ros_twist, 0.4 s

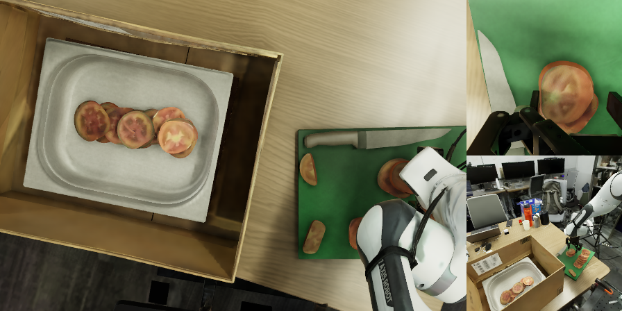R 517 -200 45, -3 9 -100, -99 -14 1, 69. Camera 670 83 1256, -13 4 -99, 15 -99 -6

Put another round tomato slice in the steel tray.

twist: {linear: {x: -0.001, y: -0.001, z: -0.009}, angular: {x: 0.01, y: -0.01, z: 0.00}}
gripper: {position: 0.070}
